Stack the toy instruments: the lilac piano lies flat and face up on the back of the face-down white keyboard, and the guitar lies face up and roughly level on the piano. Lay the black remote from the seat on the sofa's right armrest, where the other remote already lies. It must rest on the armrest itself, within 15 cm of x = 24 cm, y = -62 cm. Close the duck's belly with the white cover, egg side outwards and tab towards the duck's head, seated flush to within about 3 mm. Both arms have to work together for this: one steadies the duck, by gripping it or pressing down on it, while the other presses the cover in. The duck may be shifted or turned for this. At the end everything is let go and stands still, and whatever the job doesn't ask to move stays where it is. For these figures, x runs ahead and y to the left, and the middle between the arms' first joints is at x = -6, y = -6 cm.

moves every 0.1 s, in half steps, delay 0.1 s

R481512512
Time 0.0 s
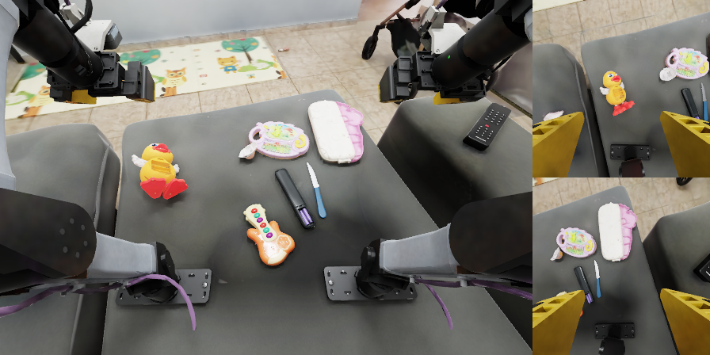C555 R570570346498589546600502499093 L429570344499589546600499505093

R460524522497498501500
R442536532496498500492
R439538540497502498492
R441540545498506499491
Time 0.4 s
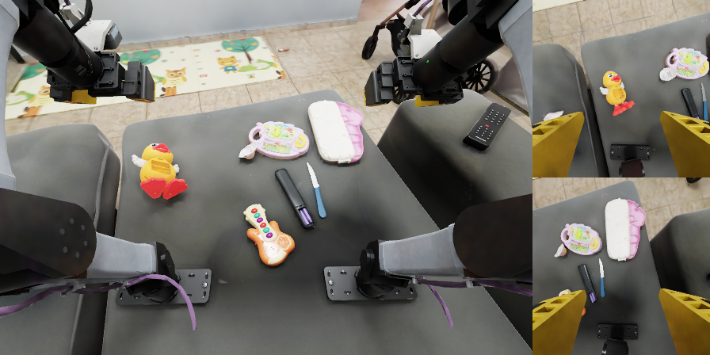C555 R562574348496590543600503505088 L429570344499589546600499505093

R444540548498508499495
R444538548501510498493
R443538549501510498495
R441540548501508498493
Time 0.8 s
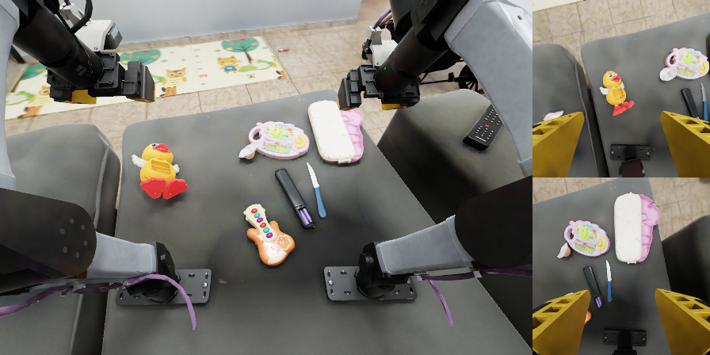C555 R551581354495592540600502506078 L429570344499589546600499505093

R441540548499508497495
R440540547499508497493
R440540547499508497500
R440538547501508498494
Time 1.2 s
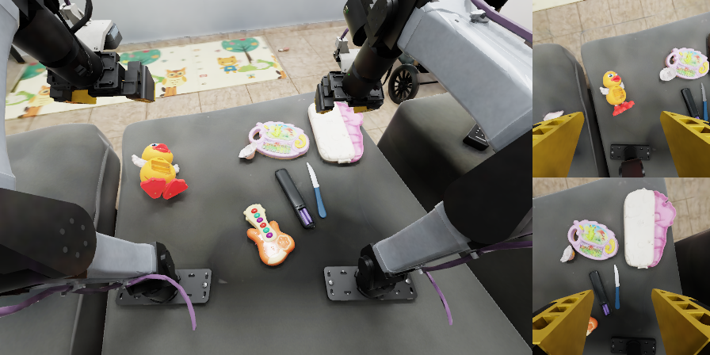C555 R541588360496593537600502507069 L429570344499589546600499505093

R439534549503508499500
R436530549503506499493
R435526551504506500495
R433520554504504500493
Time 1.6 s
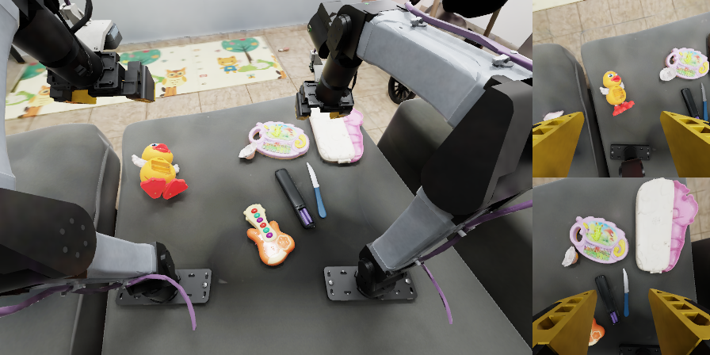C555 R530597365497595532600501507061 L429570344499589546600499505093

R433520554504504500500
R431522553504504500493
R431526549504504500495
R430528548503504499494
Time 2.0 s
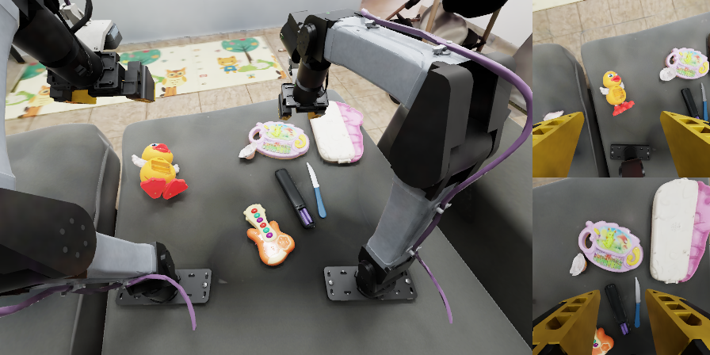C555 R519603372497595530600501508052 L429570344499589546600499505093

R430526548
R431528549503504499493
R432530547501504498495
R432530547501504498493
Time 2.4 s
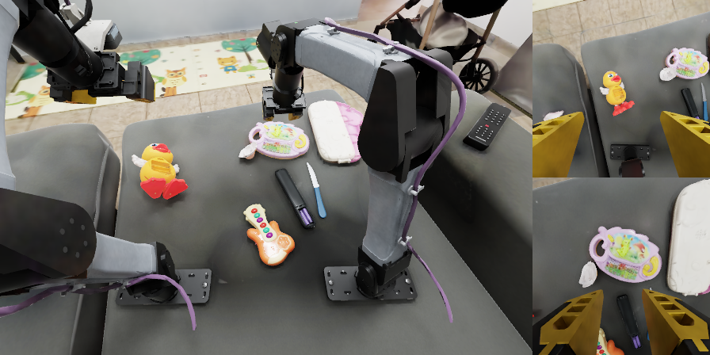C555 R508610378496596529600501509044 L429570344499589546600499505093

R432534540499504497500
R435538532496502495493
R441538527493502493495
R464530513493502493500
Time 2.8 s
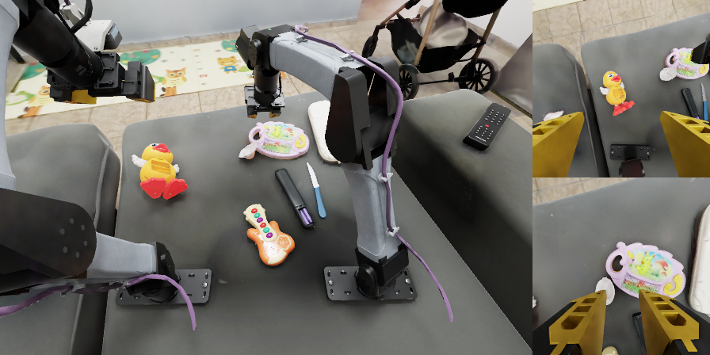C555 R495615387493595531599504510036 L429570344499589546600499505093

R475530506491504492500
R481526500489504491500
R475524506493502493500
R479530496491502492500
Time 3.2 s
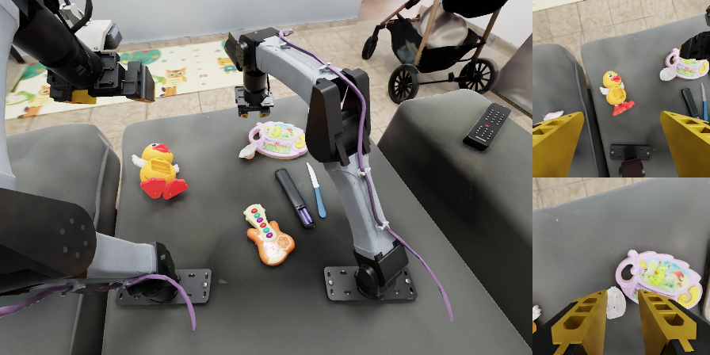C555 R489618392493595530599504510035 L429570344499589546600499505093

R491534485490502489495
R498532485492502490495
R502530485492502490500
R506532487494504491500
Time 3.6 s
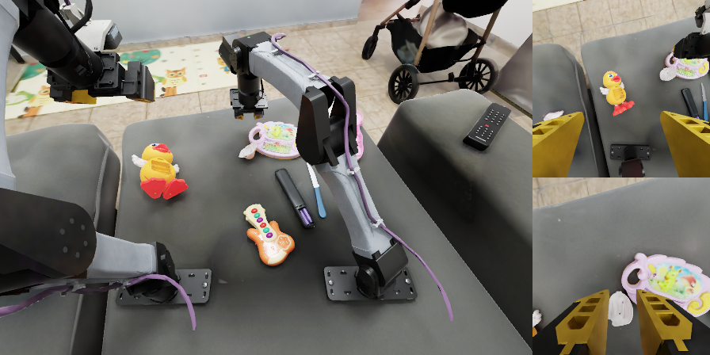C555 R486621393493595529599504511030 L429570344499589546600499505093

R506538487492504490500
R504542486492502490500
R501538491495502492500
R501536491495502492500
